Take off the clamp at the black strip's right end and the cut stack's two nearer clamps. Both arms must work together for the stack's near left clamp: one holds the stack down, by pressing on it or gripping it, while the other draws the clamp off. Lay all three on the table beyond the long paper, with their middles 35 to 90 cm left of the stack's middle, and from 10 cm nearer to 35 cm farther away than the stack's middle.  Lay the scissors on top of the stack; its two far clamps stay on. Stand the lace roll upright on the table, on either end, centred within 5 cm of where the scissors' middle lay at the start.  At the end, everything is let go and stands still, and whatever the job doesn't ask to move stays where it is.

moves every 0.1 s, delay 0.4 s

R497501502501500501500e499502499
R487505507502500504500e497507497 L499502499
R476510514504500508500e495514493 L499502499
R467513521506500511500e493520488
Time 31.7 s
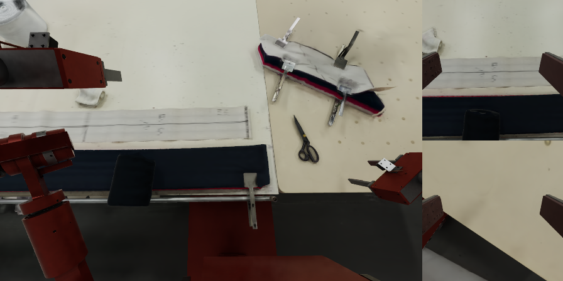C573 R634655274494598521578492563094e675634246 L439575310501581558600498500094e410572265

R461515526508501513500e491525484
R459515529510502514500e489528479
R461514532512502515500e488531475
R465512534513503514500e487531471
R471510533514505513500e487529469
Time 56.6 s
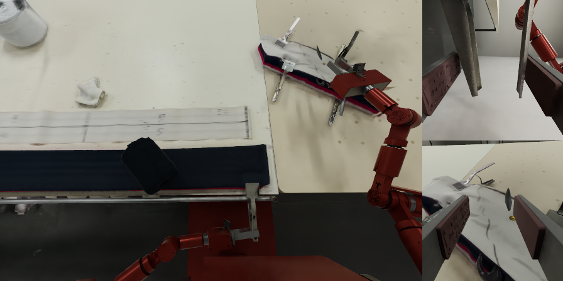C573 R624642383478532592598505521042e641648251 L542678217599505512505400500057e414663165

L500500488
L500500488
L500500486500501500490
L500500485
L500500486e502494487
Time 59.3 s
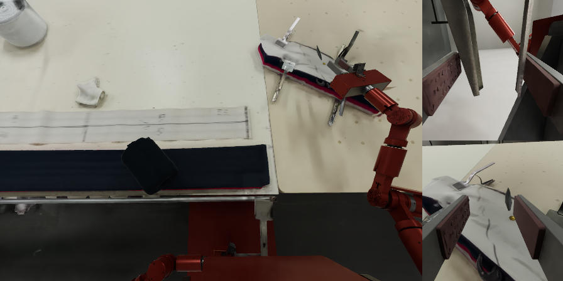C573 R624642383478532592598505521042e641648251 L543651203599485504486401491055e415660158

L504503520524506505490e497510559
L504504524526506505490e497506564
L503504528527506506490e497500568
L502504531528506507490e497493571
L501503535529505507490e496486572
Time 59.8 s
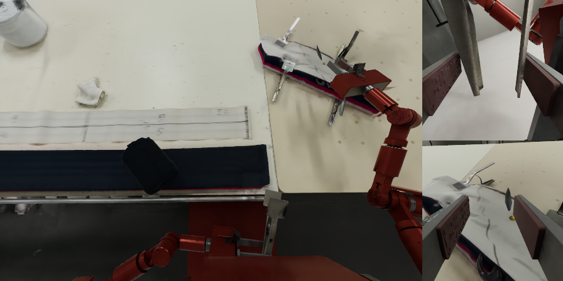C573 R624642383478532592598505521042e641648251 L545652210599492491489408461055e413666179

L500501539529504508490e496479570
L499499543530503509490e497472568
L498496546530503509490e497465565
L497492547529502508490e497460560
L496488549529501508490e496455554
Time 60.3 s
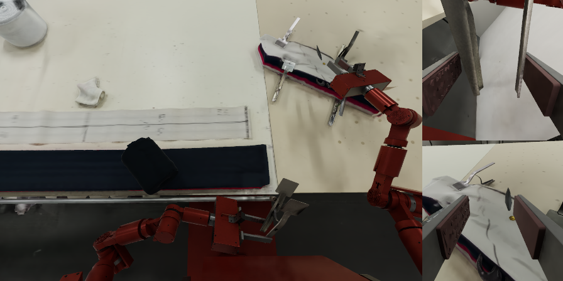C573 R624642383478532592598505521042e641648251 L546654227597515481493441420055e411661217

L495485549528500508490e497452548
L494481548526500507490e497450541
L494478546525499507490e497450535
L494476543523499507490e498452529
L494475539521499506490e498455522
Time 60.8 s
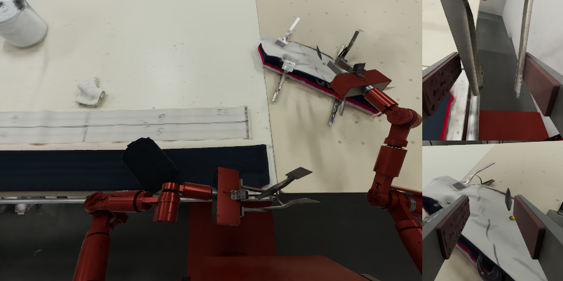C573 R624642383478532592598505521042e641648251 L544651249593536490495484401055e410644245

L494475534518498504490e497459517
L495477528515498504490e497464512
L496480522512499503490e499471509
L497485516509499502490e499479505
L498491509505499501490e499488503
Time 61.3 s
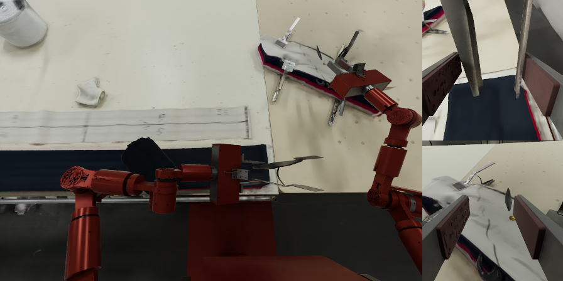C573 R624642383478532592598505521042e641648251 L541640270587548509496526403055e408620261

L499496504e500495501
hold
hold
hold
hold
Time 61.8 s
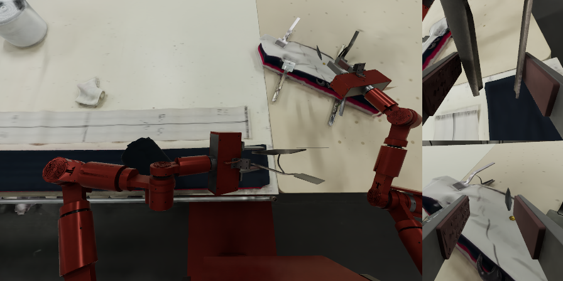C573 R624642383478532592598505521042e641648251 L539632279585549519496542409054e408608264

hold
L500501504499499500490e500499500
L498503514499497501490e501499501
L496507527498493502490e503500501
L493511540496489503490e504500502
L488515551495487504490e505500502
L484518559494485504490e506500502
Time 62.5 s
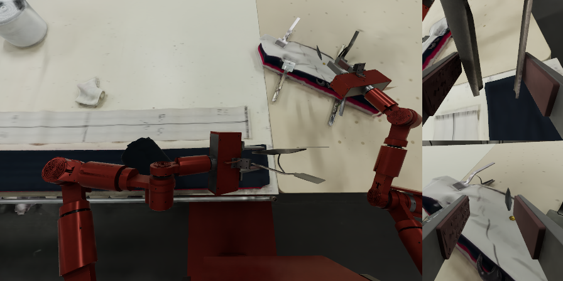C573 R624642383478532592598505521042e641648251 L539633281584550520497541409054e408608265

L478520565492482504490e507500503
L471523568491479505490e508500503
L465524569491478505490e509500503
L458525569490477504490e509500503
L451527566489476504490e509500503
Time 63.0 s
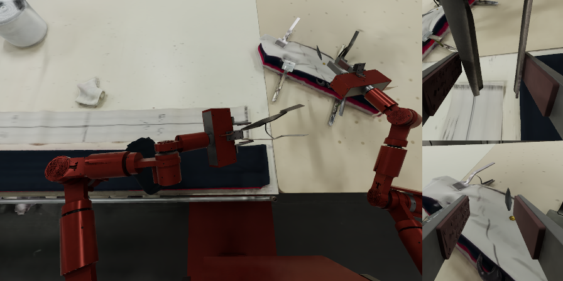C573 R624642383478532592598505521042e641648251 L532640306575557534517533407054e410608265

L446527561489476504490e509499503
L442526555489476503490e509499503
L439526548489476502490e509500503
L438526539489476502490e509500502
L439523531490476501490e509500502
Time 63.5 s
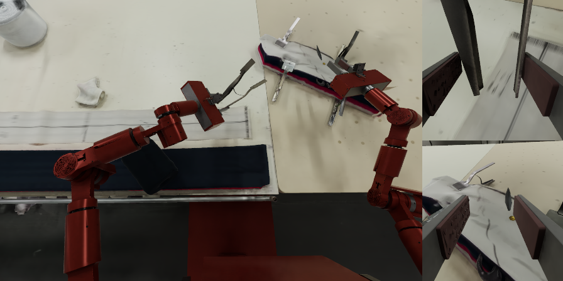C573 R624642383478532592598505521042e641648251 L509653343551570549553519417054e414608267

L441521524491478501490e508500502
L444519518491480501490e509499502
L449517512491481500490e509499502
L456515507493483499490e507500501
L463512503494486499490e504500501
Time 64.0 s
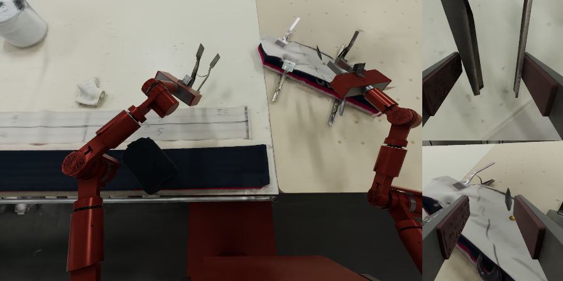C573 R624642383478532592598505521042e641648251 L476666364526581552584508446054e419607268

L470509501495489500490e505500501
L479506500497492500490e504500501
L489504499498496500490e501500500
L496502500e501499500
hold
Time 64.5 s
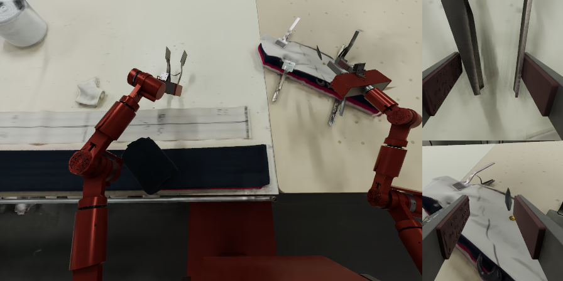C573 R624642383478532592598505521042e641648251 L450674369510588546597502476053e422607269

hold
hold
hold
L500501500
L500502499
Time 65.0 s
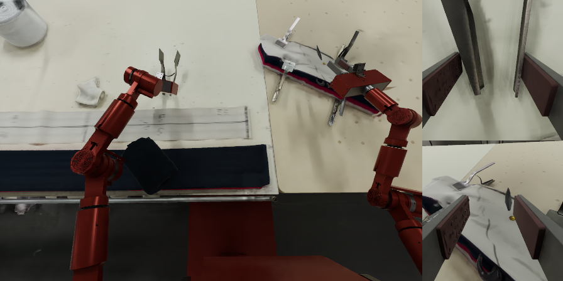C573 R624642383478532592598505521042e641648251 L448675369509589545598501480053e424607269

L500502500
L500503500
L500503500
L500503500
L500502500
L500502500
L500502500
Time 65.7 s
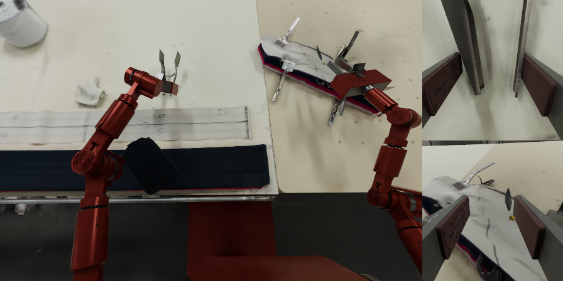C573 R624642383478532592598505521042e641648251 L448676369509589545598500480053e424607269

L500503500
L500503500
L500503500
L500502500
L500502500
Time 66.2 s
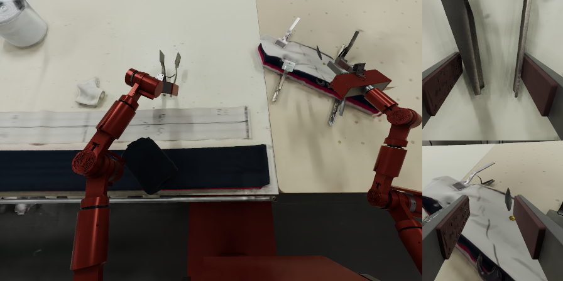C573 R624642383478532592598505521042e641648251 L448677369509589545598500480053e424608269

L500503500
L500503500
L500500500
L500500500
hold
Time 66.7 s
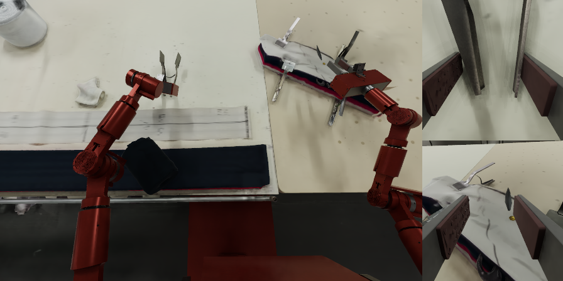C573 R624642383478532592598505521042e641648251 L448678369509589545598500480052e424608269

hold
L500500500500500500540
L500500500500500500540
L500500500500500500533
L500500500500500500512
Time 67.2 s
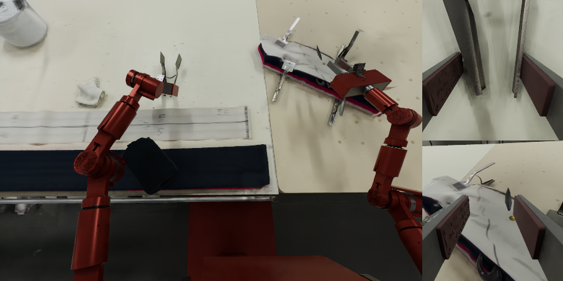C573 R624642383478532592598505521042e641648251 L448678369509589545598501480051e424609269

hold
hold
hold
hold
hold
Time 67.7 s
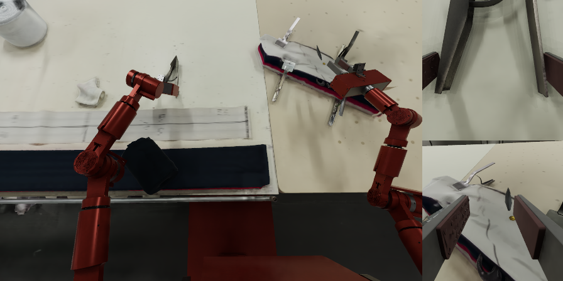C573 R624642383478532592598505521042e641648251 L448678369509589545598500479094e424608269

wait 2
L501477503
L501454507
L511452498506500500500
L513474492506500500500
L514476486509501500500
L522465482513500500500
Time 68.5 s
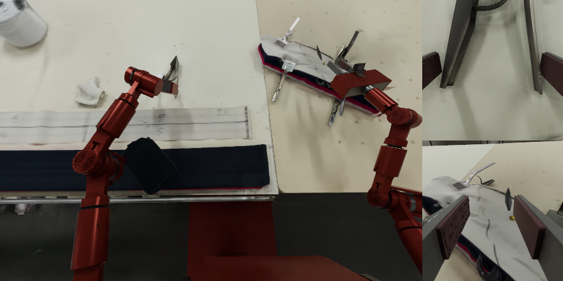C573 R624642383478532592598505521042e641648251 L447670370508589545598501480094e422606269

L526460478515500501500
L526460479515500501500
L527460479515501500500
L526460479515501500500
L526460478514500500500
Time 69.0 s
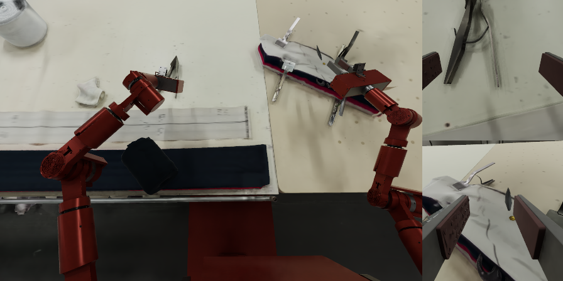C573 R624642383478532592598505521042e641648251 L460652362509578561598505480094e410602266

L515477487508500500500
L504494497
hold
hold
hold
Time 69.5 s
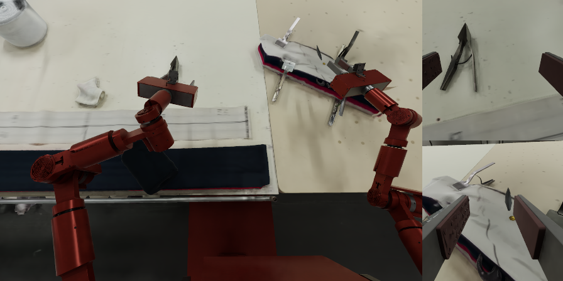C573 R624642383478532592598505521042e641648251 L472634352509563577598509481094e406602265

R491504500501498499500e500502498
R468515499502493498500e498505496
R445529496502488498500e496508493
R435540491501486498500e495510492
R439544488501487498500e496510491
R453539488501491499500e496509492
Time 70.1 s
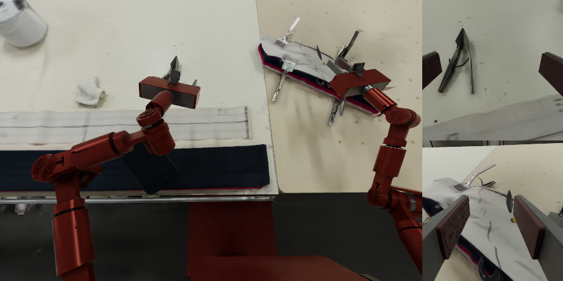C573 R619643383475531592597503525042e641649250 L473633352510562578598509481094e406602265

R473527492500495500500e498506495
R489511496e499502498
R498502499
hold
hold
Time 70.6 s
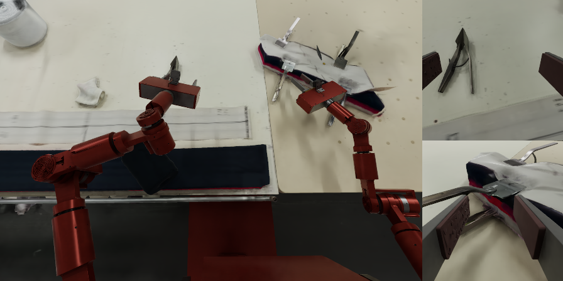C573 R592663378458530586590500544042e639653247 L473633352510562578598509481094e406602265

hold
R500500500500500500460
R500500500500500500460
R500500500500500500474
R500500500500500500494
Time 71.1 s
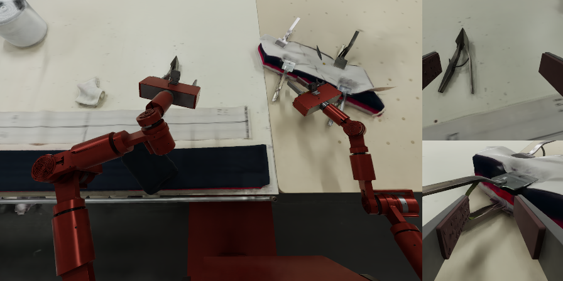C573 R591664377458531585590500544042e639654246 L473633352510562578598509481094e406602265

hold
hold
hold
hold
hold
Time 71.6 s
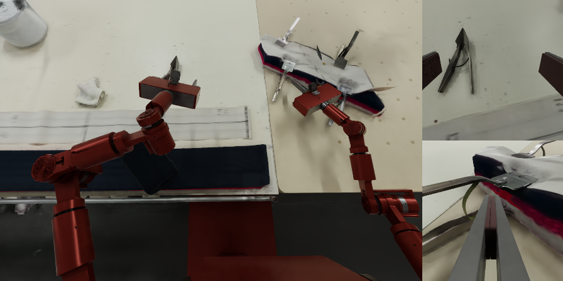C573 R591664377458531585590500544000e638653247 L473633352510562578598509481094e406602265

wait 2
R499501502e499499502
R496503506500499500500e495497505
R492505510500498500500e491494509
R488508513500498501500e487491512
R488509516500498501500e485489514
R488510516e484487514
R489511514e484488513
R491512511e486489511
R494510509e489490509
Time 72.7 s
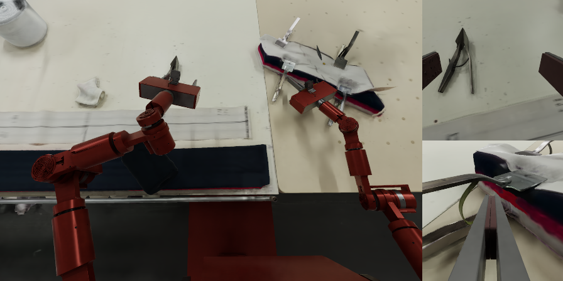C573 R588667382456531584588500547000e635651250 L473633352510562578598509481094e406602265

R496505505e493493506
R498501502e497497502
hold
hold
hold
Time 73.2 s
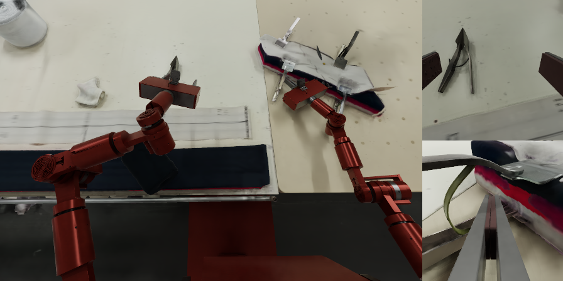C573 R584673388455530584588500547000e628645256 L473633352510562578598509481094e406602265

hold
R499500499500500499540
R498500498500500499540
R498500498500500500540
R498500498500500500526
R496501497500499500512
R497501497500499500505
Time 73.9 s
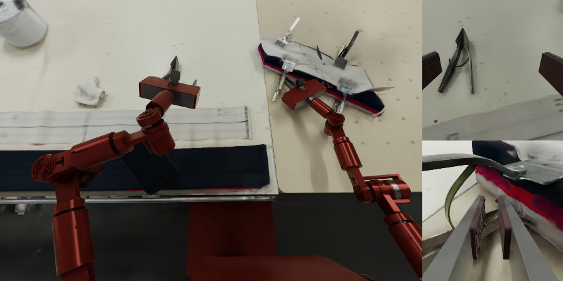C573 R584672388455530584588500547022e627645256 L473633352510562578598509481094e406602265

R497501498
R497501498
R497501497
R497501497
R497501497
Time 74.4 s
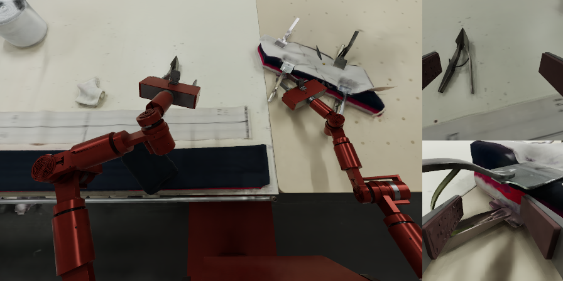C573 R584672388455529584589501547055e628646255 L473633352510562578598509481094e406602265

R496501497
R497501498
R497501498
R497501498
R498501498
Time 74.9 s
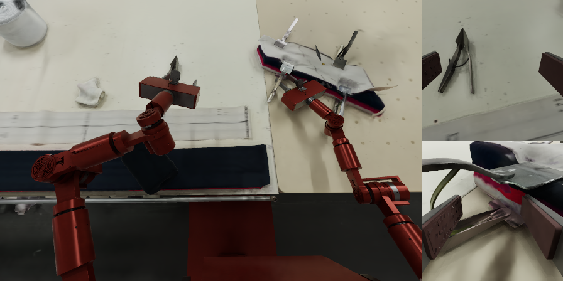C573 R583672387455529585589500546056e628646255 L473633352510562578598509481094e406602265

R498501499
R498501499
R498500499
R498500499
R498501499
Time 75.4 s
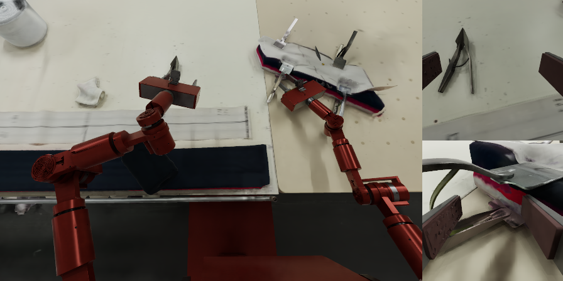C573 R582672387455529585589500546057e628647254 L473633352510562578598509481094e406602265

R498501499
R498501499
R497501498500500499519
R497500498500500499519
R496501498499500500511
R497501499
R497501499
R497501498
R497500498
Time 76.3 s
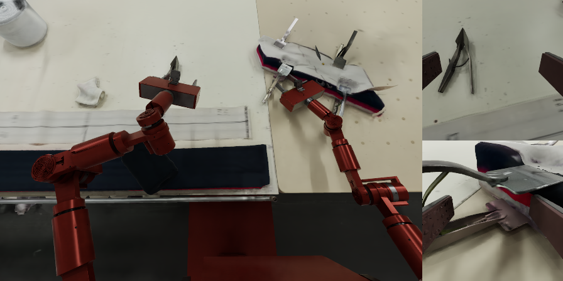C573 R581672386455530584588500547073e627647254 L473633352510562578598509481094e406602265

R497501498
R496501498
R496501498
R498501499
R498502499
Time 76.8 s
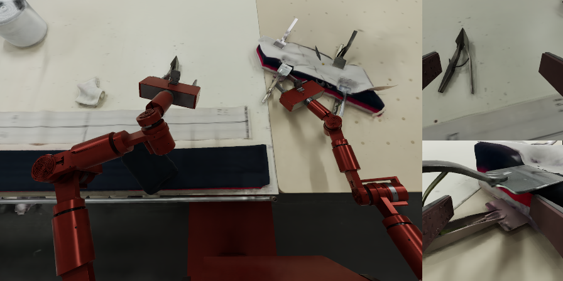C573 R581672386456530585589500546074e627647254 L473633352510562578598509481094e406602265

R498501499
R498501498
R497501498
R498501499
R498501499
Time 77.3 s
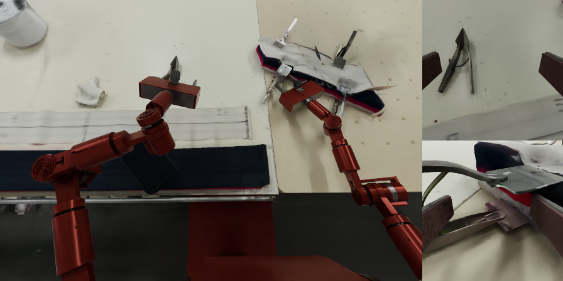C573 R581672386456530585589500546074e627648254 L473633352510562578598509481094e406602265

R498501499
R497501499500499500520
R496501498500499500520
R496500498500500500510
R498501499
R497502499
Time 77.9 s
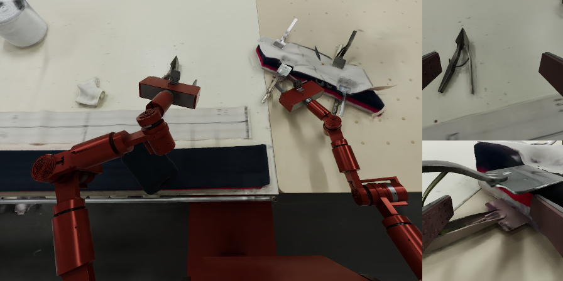C573 R580671386455530584588500547083e627648254 L473633352510562578598509481094e406602265

R497501499
R497501498
R498501498
R498501499
R498501499
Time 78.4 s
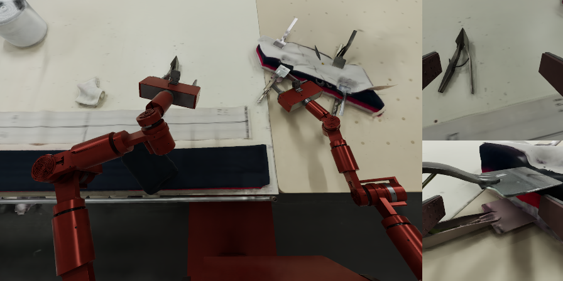C573 R579671385456529585589500546091e627648253 L473633352510562578598509481094e406602265

hold
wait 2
R502499494500499500460
R504498489500499500460
R505497488500500499473
R508497488500500499492
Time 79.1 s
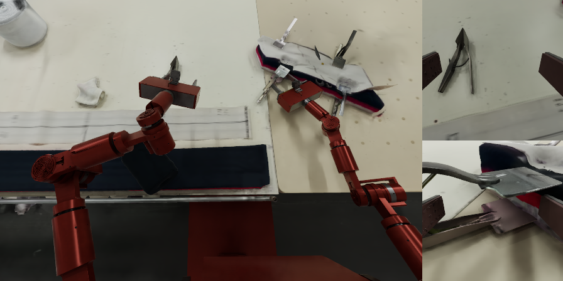C573 R579671385456529585589500546091e627648253 L473633352510562578598509481094e406602265

R507497488
R507497488
R507497488
R507498490
R502478499500499493500
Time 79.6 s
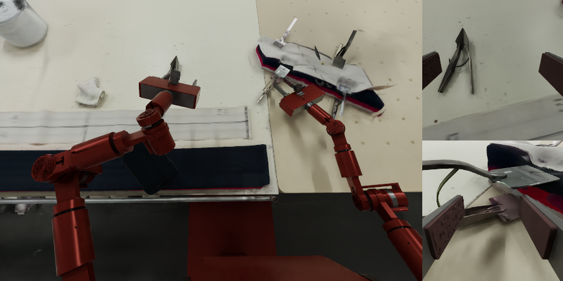C573 R579670379454530584588500548051e631652249 L473633352510562578598509481094e406602265

R497458507501498487500
R498468507502499491500
R500491502
hold
hold
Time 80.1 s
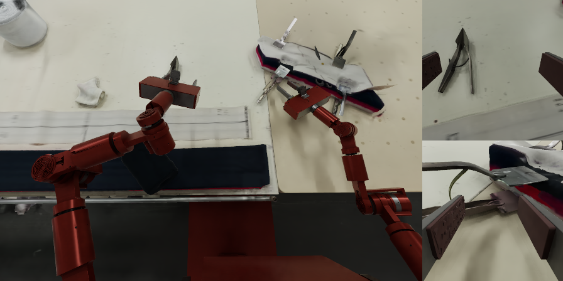C573 R581661376456534583587492549050e634654247 L473633352510562578598509481094e406602265

hold
R504502504500500496500e500497503
R513507512501499488500e500491509
R524512521502498480500e500484516
R532514525501497475500e500479520
R534512523501496475500e500477520
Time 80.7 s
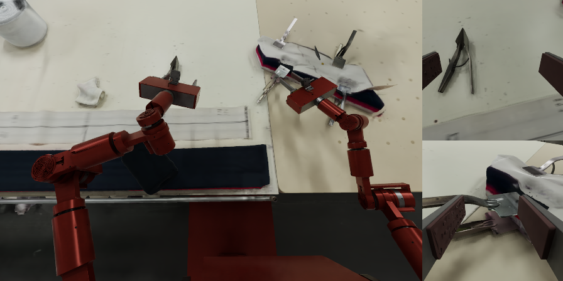C573 R582659377458536583587488549050e634649252 L473633352510562578598509481094e406602265

R529509518500496479500e500480516
R518505511500497486500e500486511
R507500505500499494500e500494505
R502500501
hold
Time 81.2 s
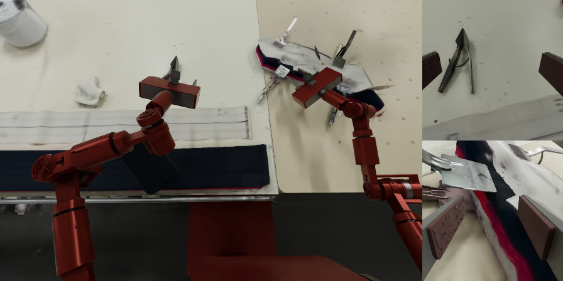C573 R597666388470549582571454553050e634642258 L473633352510562578598509481094e406602265

hold
hold
R500502500
R500506500
R500507500
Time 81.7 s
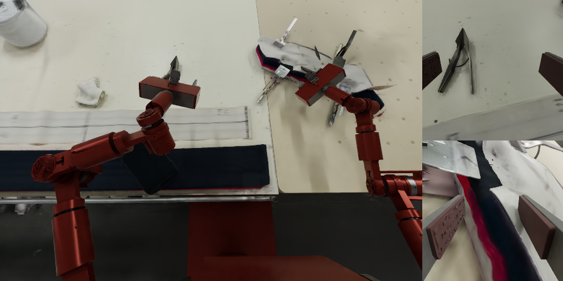C573 R599666389472550582568450554050e634639260 L473633352510562578598509481094e406602265

R500506500
R500504500
R500505500
R499505500
R500504500
R500505499
R500505499e494503498
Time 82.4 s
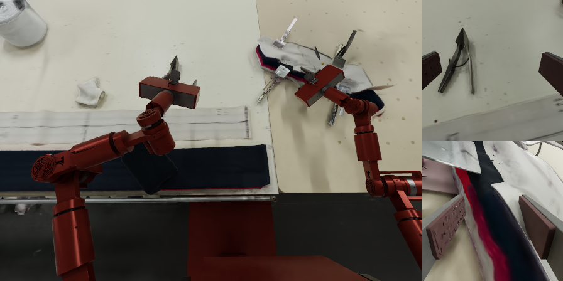C573 R599668390472549582568449553050e634639260 L473633352510562578598509481094e406602265

R500506499e493503498
R500506498
R500506498
R500507499
R500506499
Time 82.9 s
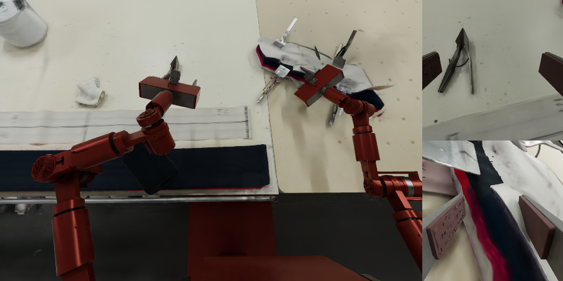C573 R599668391472548583568449553050e633640260 L473633352510562578598509481094e406602265

R500500500500500500500
hold
R500503499
R500504499
R500503499 L503500501e502499501
